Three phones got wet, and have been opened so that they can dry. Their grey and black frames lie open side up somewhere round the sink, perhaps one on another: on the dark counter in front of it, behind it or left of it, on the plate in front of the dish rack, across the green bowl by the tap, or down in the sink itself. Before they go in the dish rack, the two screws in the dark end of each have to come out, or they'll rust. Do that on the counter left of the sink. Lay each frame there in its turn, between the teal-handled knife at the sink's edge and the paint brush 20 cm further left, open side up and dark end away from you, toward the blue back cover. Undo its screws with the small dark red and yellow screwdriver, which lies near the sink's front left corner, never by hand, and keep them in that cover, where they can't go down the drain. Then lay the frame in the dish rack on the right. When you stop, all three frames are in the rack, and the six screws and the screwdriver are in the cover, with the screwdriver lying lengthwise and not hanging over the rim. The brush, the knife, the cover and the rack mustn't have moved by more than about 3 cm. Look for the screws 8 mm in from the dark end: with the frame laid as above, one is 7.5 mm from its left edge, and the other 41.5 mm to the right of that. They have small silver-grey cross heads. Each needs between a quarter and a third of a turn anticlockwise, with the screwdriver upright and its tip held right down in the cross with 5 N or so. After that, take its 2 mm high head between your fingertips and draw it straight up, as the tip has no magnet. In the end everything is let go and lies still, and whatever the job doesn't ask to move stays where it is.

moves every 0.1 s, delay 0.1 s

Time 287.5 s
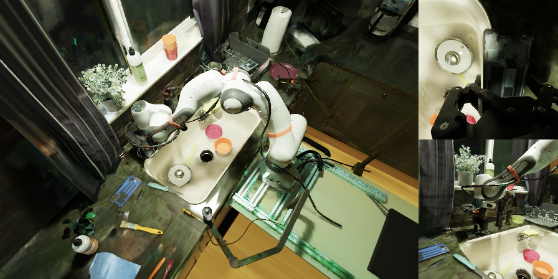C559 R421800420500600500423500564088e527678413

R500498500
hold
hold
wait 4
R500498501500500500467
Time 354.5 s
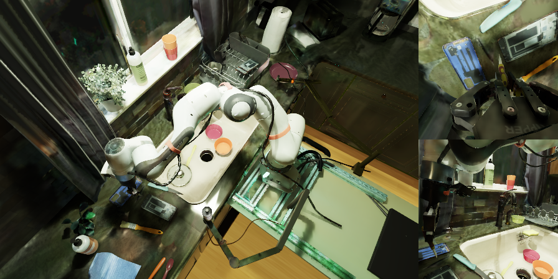C559 R411771341493599485556491418019e522679399

R502507508493528500490
R502507508493528500490
R502507507492528499490
R503507507492528498490
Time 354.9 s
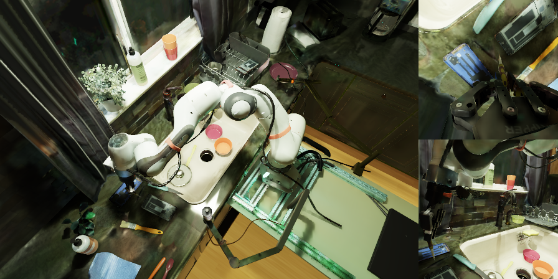C559 R408772343489597479532483407019e523678401

R503507507492528498490
R502507508492528498490
R503507507491527497490
R504507507491527497490
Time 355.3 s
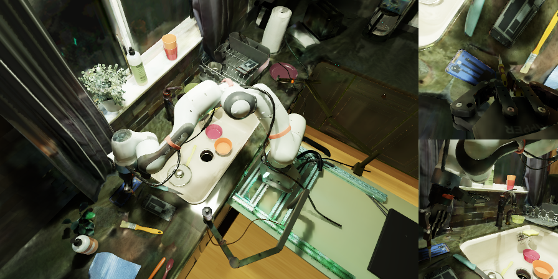C559 R406773345485595473507474404019e523678402

R506506505493520497490
R506506505494520497490
R506506504493521496490
R506506503494518497490
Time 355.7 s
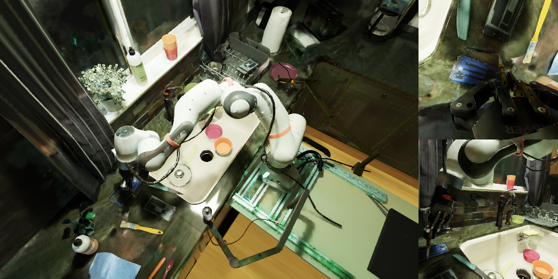C559 R404774346482593468486466407019e524678403

R508506503497512498490
R510505502499507499490
R511504500500505499490
R511503500500504499490
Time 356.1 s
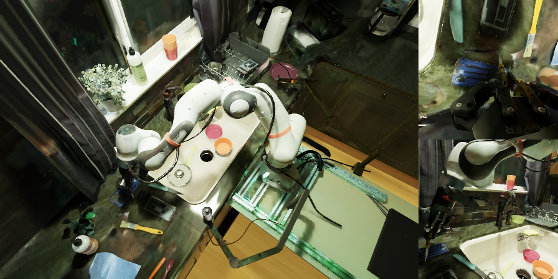C559 R403774347481592467478463410019e524678404

R511503500500503499490
R511504500
R509504500
R506503499
